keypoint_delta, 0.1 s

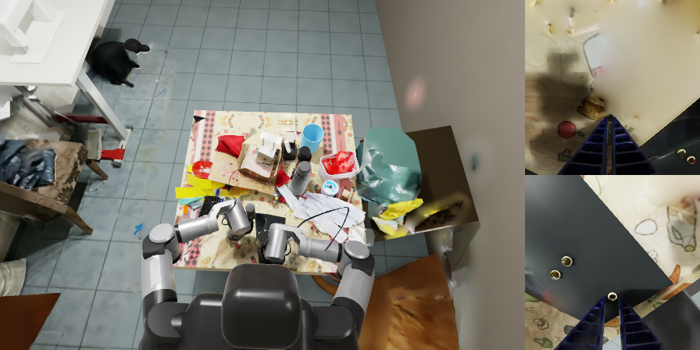R 43 1257 177, 0 100 0, 69 0 -73, 17. L -78 1261 278, 0 100 0, 73 0 69, 7. Camera 1274, 1 91 42, 100 -1 0

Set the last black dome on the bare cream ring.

R500500500495500505506500494 L500500500497500497503500503
